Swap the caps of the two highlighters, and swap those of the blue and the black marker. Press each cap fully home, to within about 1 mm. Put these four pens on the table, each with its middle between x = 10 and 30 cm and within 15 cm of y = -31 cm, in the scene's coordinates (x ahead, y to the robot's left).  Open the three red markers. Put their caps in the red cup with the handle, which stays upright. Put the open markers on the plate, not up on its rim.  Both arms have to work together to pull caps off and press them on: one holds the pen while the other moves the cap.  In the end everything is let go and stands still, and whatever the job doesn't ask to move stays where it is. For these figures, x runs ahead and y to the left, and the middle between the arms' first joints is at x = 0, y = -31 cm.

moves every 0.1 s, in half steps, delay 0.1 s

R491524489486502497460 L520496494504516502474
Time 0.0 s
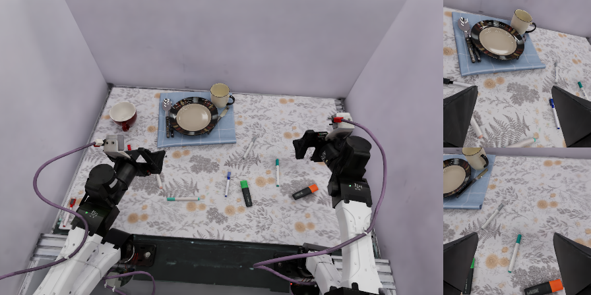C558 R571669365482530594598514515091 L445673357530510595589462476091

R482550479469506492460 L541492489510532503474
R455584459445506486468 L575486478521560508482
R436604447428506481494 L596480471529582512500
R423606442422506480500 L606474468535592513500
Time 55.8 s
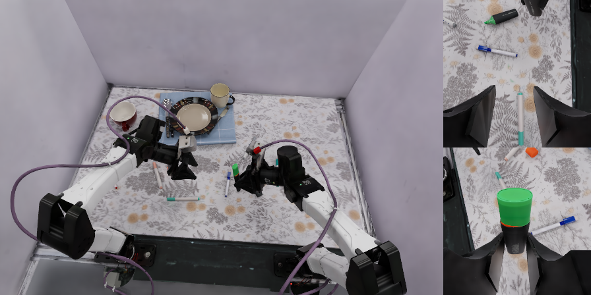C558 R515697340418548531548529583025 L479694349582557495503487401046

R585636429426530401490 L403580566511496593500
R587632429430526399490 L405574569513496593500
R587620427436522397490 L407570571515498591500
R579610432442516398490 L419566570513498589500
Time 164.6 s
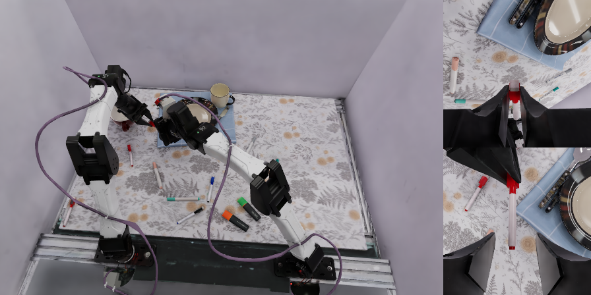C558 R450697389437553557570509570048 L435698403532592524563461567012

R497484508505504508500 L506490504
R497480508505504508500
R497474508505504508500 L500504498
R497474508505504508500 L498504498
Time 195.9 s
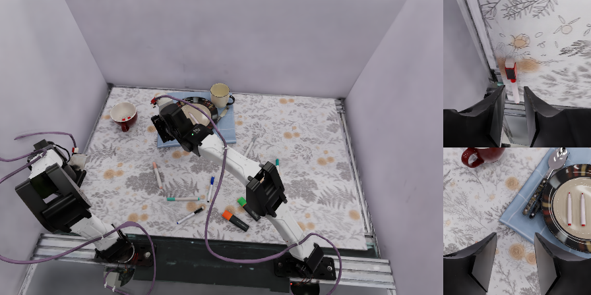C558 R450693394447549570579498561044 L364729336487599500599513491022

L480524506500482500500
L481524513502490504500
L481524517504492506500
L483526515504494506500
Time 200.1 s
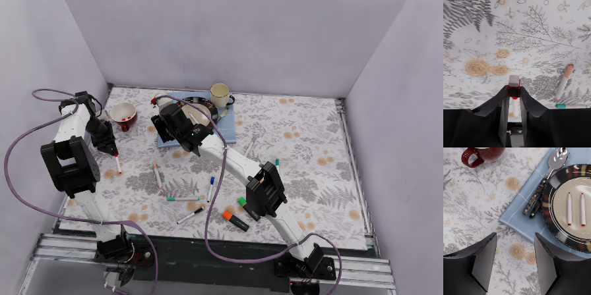C558 R450693394447549570579498561044 L406716387517598512589479542012

L650454603501462462490
L648454605501466464490
L631456586502472468490
L614458570500478472490
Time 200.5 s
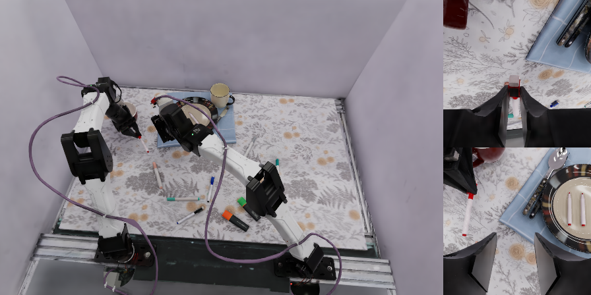C558 R450693394447549570579498561044 L424714405528594519578466553012

R490506503 L585462540498484478490
R480512506 L564464521499490484490
R471534510502500502500 L542468501497494488490
R467550511504500504500 L531470492497498490490
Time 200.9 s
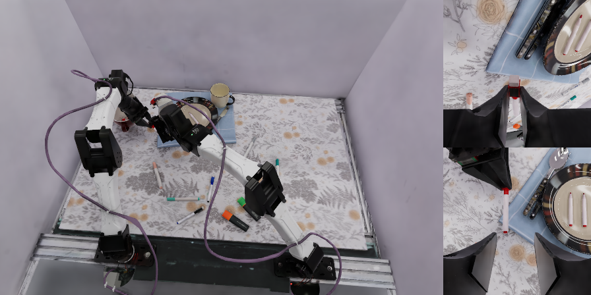C558 R448698396447549569579498561044 L430713411531592522572462558012

R476548504 L527472488497502492490
R484542497502500504500 L527472486498504494490
R490528497 L525472486498504494490
R494516496 L525472486498504494490
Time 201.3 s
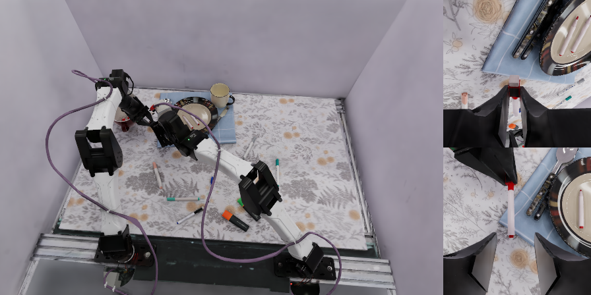C558 R446705396447549569579498562044 L431712411532592522571462559012

R494504498502502502500 L523476488500504496490
R496500496 L517482489
R494490496 L509488491
R494490496 L502488496
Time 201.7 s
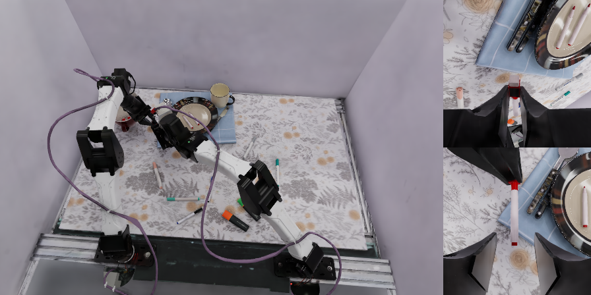C558 R446707396447549569579498562044 L434711410534592520571461558012

R494490496 L496490498
R494490496 L496490498
R496490498 L496490500
R498490500 L496490500
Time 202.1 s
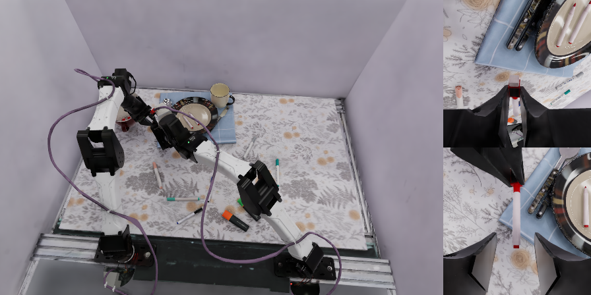C558 R446707395447549569578498562044 L434710410534592520571461558012

R500490504 L496492500
R500490504 L496496500
R500490504
R500490504 L498506500
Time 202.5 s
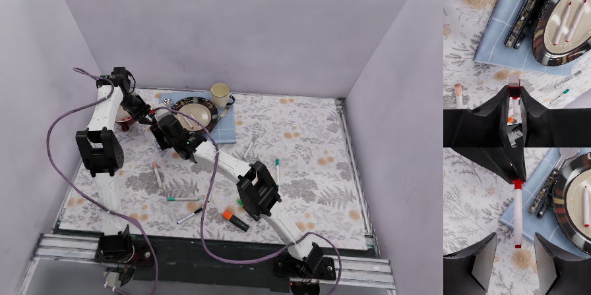C558 R446707395447549570579498561044 L434709410534592521571460558012

R500494502 L500506500
L500506500
hold
hold
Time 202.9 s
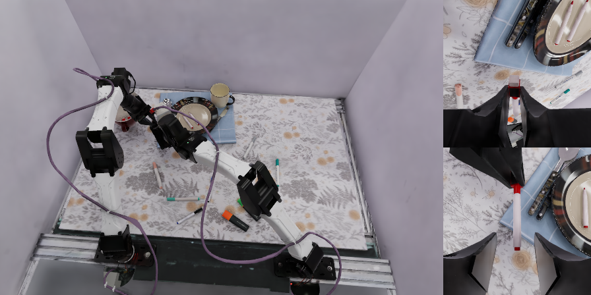C558 R446706395447548570579498561044 L434710409534592520571461558012

L498498504
L498498506
L498498504
R500500502500500500482 L498498504
R498502506500500500482 L498498504
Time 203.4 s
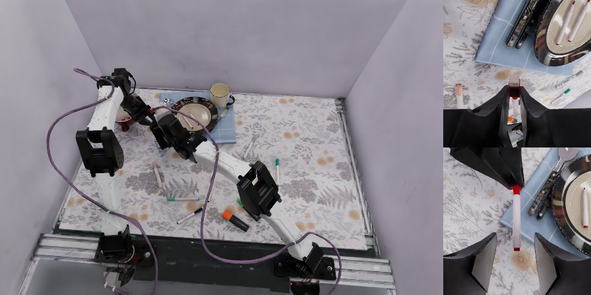C558 R446706395447548570579498561034 L434710409534592520571461558012

R498502506500500500460
R500504504500500500472
R502514502498500498484
R502516500498500498493
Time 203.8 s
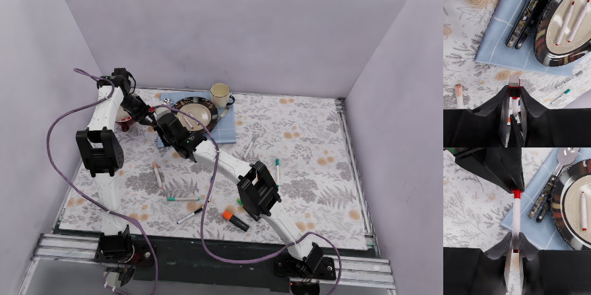C558 R445705396447547570579499561007 L434710410534592520571461558012

R502516500498500498493
R500516500498498498493
R503526492494498494493 L485498519508498503490
R507536483489498489493 L473498536515496509490
R510544475487496485493 L464498551521494512490
R516554471483496481493 L455500564527492514490
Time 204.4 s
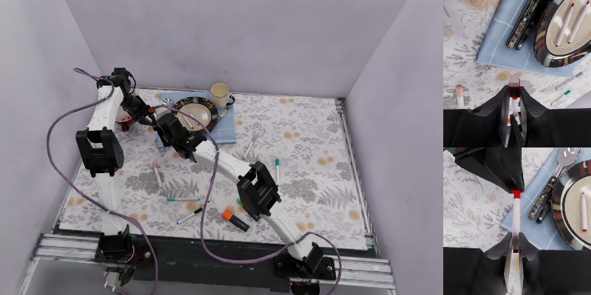C558 R445704396446546571579499561007 L434709410533592522571461558012

R519562464480496477493 L451502570529492516490
R523570460478496476493 L444504579533490518490
R523574458476496474493 L438504587538488519490
R525578454474494472493 L435504593540488519490
R537564461474494472493 L417486595544494527490
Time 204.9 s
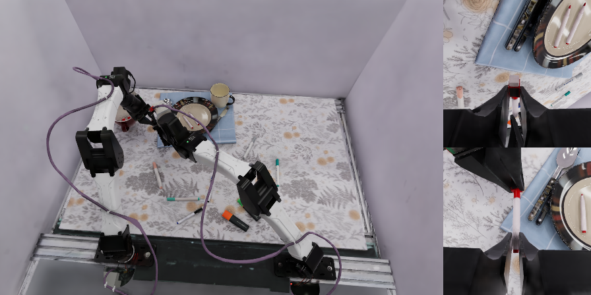C558 R445704397447545572580499560007 L434709411533592523572460557012

R550546466476494474493 L399470594547500533490
R575540504480494479493 L359448599558518554490
R596532543487496485493 L332434589561532570490
R603502590500500498493 L336458559546540579490
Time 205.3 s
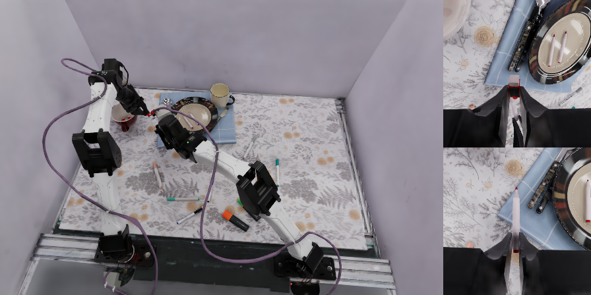C558 R452714398450557566579498562007 L415698424515586548583463541012

R606478622509504507493 L351484543534542584490
R592478627513502511493 L382522551532538578490
R573490621515498513493 L406554559534532574490
R561512616515498511493 L436586551524522554490
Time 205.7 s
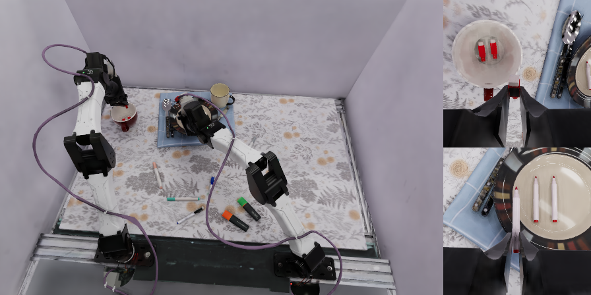C558 R470714419454552572584499555007 L401704427497583556597488522012

R561528614515498511493 L458598551519516539490
R549536595515498509493 L470582550516508523490
R538538577515498509493 L479574542513506515490
R515532543513496507493 L484568529507502510490
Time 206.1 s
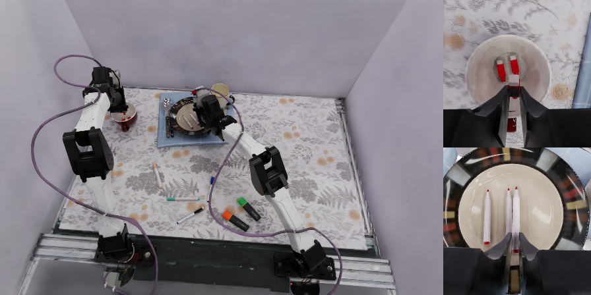C558 R481726433456549575586500551007 L397713432492578562599497517012

R496524520510492505493 L489574519501502508490
R486510507510492505493 L491570511496502506490
R488518499506492502493 L492566507494502504490
R492524495502492500493 L492560503494500504490
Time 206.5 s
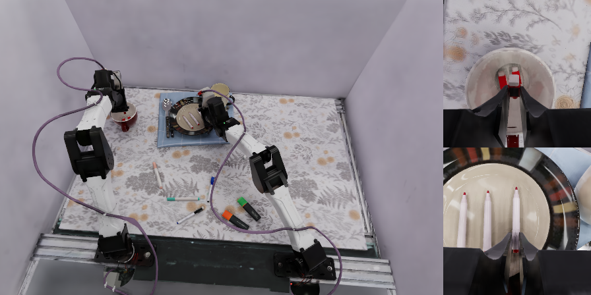C558 R481728436454544577586500551007 L397715434491576564599498516012

R493522492500494498493 L494556500494500502490
R495522490498494496493 L496554498492500503490
R497522490498494496493 L496552498492500503490
R497522490498494496493 L496552498492502503490
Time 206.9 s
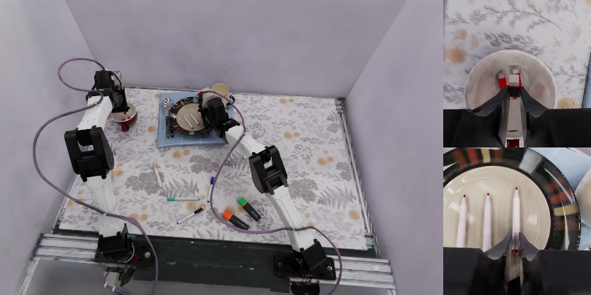C558 R481728437454543577586500551007 L396717434491576564599498517012

R495522490498494496493 L496548496492500503490
R497522488496494496493 L496534496494500502490
R497522488496494496493 L498512498
R497522488494494496493 L498494502
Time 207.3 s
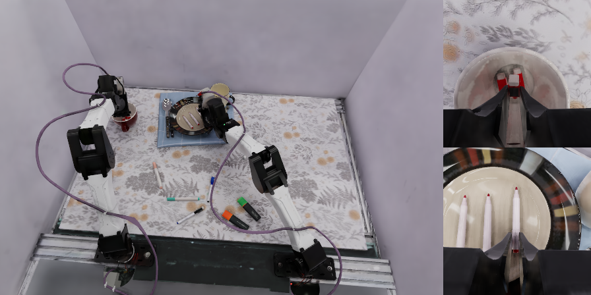C558 R480728437453542578585500552007 L396723433490579561599500517012

R499522488494496496493 L498490504
R501522488492498497493 L500492500
R501522488492498497493 L500492500
R501522488492498497493 L500492500
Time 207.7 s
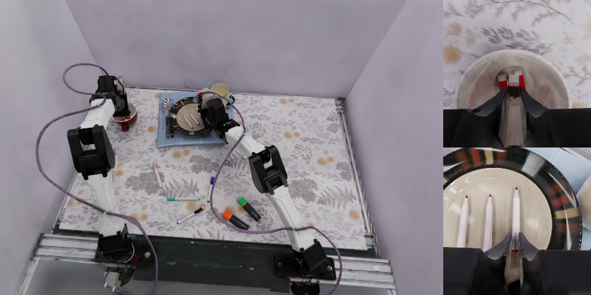C558 R480728437452541577585499553007 L396723434490578561599500516012

R501522490492498497493 L502492500
R501522490492498497493 L502494500
R503522490492500497493 L502494500
R503520490492500497494 L500494498
R503520490492500497494 L500494498
R501518492494500496494 L500494498
R501516492494500498494 L500494500
R501516492494500498494 L500494500
R501516492494500498494 L500494500
R501516492494500498494 L500494500
R502516494494500498494 L500494500
R502514494494500498494 L500494500
R502514494 L500494500
R502514494 L502494500
R502514494 L502496500
R502514494 L500494500
R502514494 L500494500
R502514494 L500496500
R502514494 L500496500
R504514494 L500494500
R502514494494500498515 L500494500502500500514
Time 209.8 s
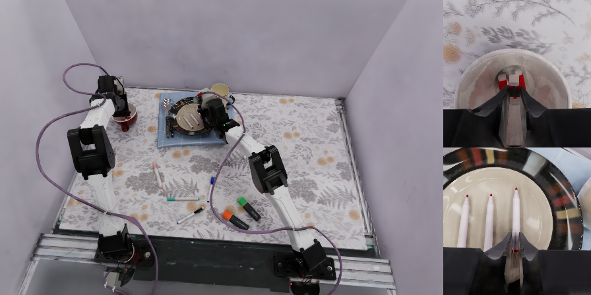C558 R480728437451542577584499554007 L396723434490578561599500516012

R502514494494500498515 L500494500502500500512
R504512494496500498513 L500496500500500500510
R502496504 L500498500
R504482504500504498500 L503484490496502498500
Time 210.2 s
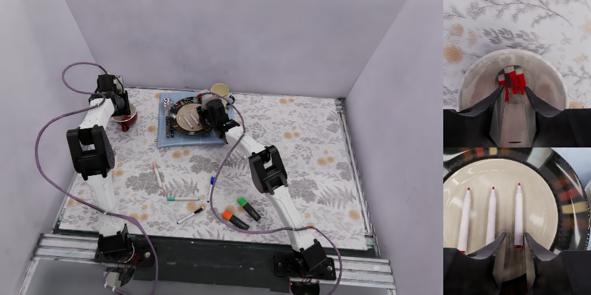C558 R480729435451545575584500555020 L396722434490578562599500516023

R506468500 L504464480494500498500
R506422500 L506414471
R506378502504504500500 L506366469
R517348481508504501540 L507338455504500502540
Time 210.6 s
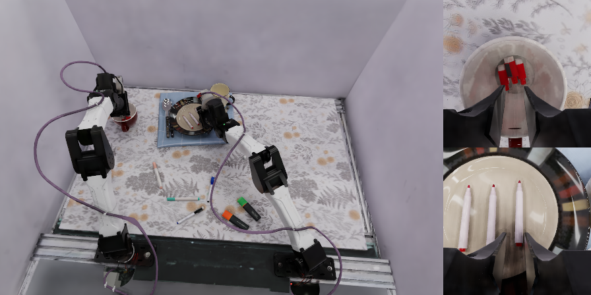C558 R481730432452552571583501555026 L396711430490579560599500516029

R527320466517504507540 L509340439506500502540
R533310461523504510540 L514396415502500500540
R540304477531508514532 L515448407496500498530
R529316508539508517527 L514502419490500499525
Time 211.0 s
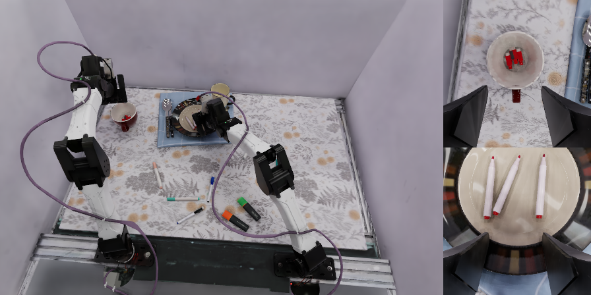C558 R485724417453563563582503558084 L398688419489575566599500516084

R518326529544510519513 L510532441488500497512
R508336548546510521500 L506540473490500497500
R503338560548510520500 L501538490492500499500
R497332566550510522500 L502526502
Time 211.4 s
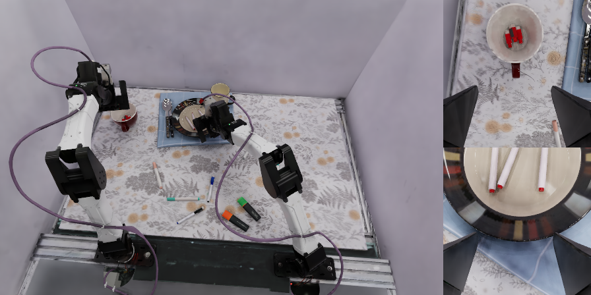C558 R488725413455565560582504558090 L399690413490577563599500516090

R495324569552510524500 L500520504
R495322571552510524500 L500520504
R495322571552510524500 L498520504
R493328569550508524500 L498518506
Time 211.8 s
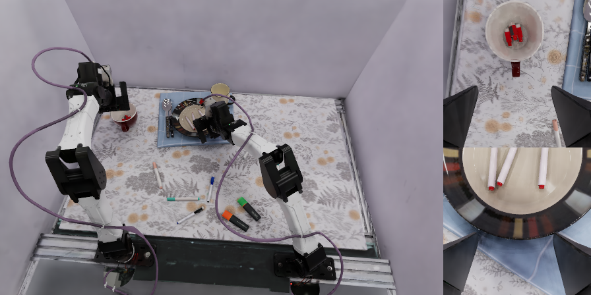C558 R488721414455563563582503557090 L399691412490578562599500516090

R491344565548508522500 L498512506
R484374555542504519500 L499508508
R481414542531502516500 L500508506
R482454527521500510500 L500510504
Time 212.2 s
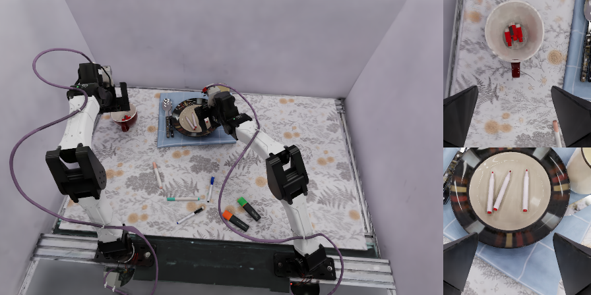C558 R488706420453551572584500554090 L399691413490577563599500516090

R485482517513498507500 L500510502
R489492511508498505500 L500510500
R490498507506498504500 L500512500
R492506503 L500510500
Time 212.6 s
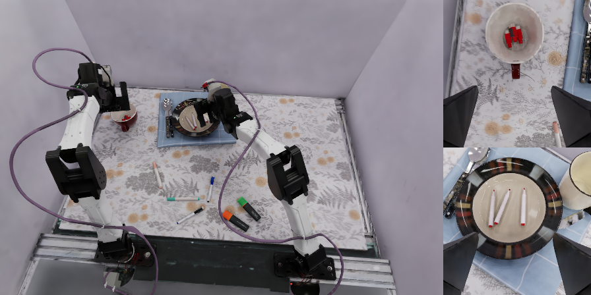C558 R487702422452545575584500554090 L399691413490577563599500516090

R496512498 L500510500
R498518496 L500508500
R500522494
R500522494496498496500
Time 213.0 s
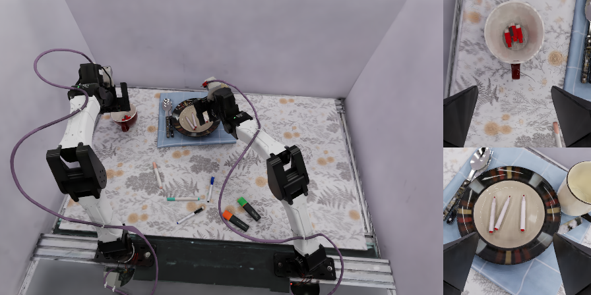C558 R487701423451543576584500554090 L399692413490578562599500516090

R500522494496498496500
R500520496
R502518496
R502516498
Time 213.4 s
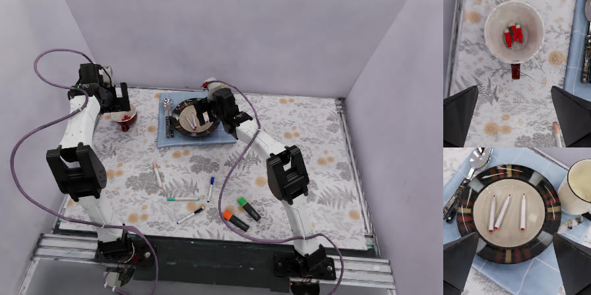C558 R487702422451544576584500554090 L399692413490578562599500516090

R502514498
R500510498
R500508500
R500508500
R502508500
R500506500
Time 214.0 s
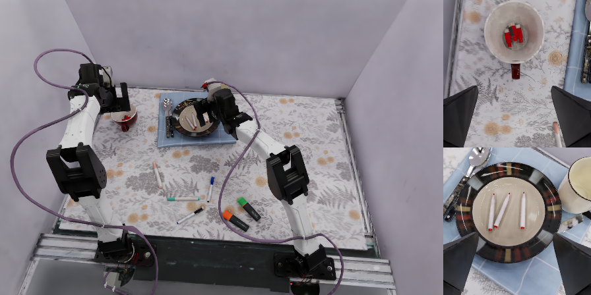C558 R487703422452544575584499554090 L399692413490578562599500516090

R500504500
hold
hold
hold
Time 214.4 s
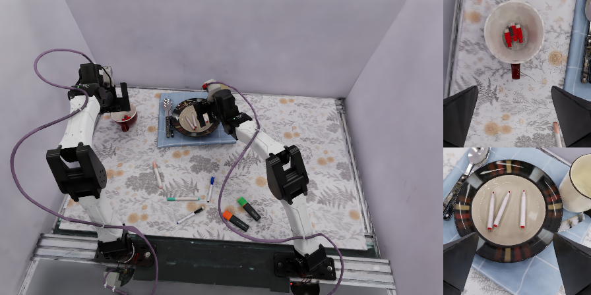C558 R487704422452545575584499554090 L399692413490578562599500516090

R500496500
R500496500
R500494500
R500494500
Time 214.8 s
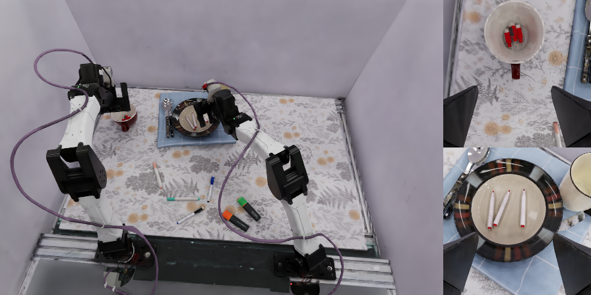C558 R487704422452545575584499554090 L399692413490578562599500516090

done
